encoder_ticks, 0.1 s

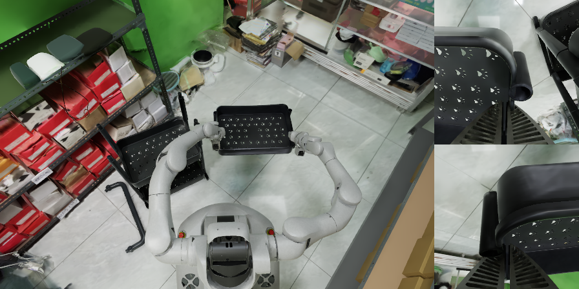R joints 16 -70 -76 -81 -81 34 14, 723 -432 468, 70 4 -72, 4 100 9, 5. L joints -53 5 137 -56 15 -24 -30, 731 21 463, 49 -9 -87, 3 100 -9, 4. Camera -138 21 1786, 52 1 -85, -3 -100 -3
2230,1251,1178,1121,1121,2429,2208,5,1444,2101,3609,1409,2216,1779,1709,4

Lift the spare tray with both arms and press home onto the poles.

2271,1255,1231,1124,1125,2525,2225,0,1388,2109,3593,1428,2191,1709,1682,0
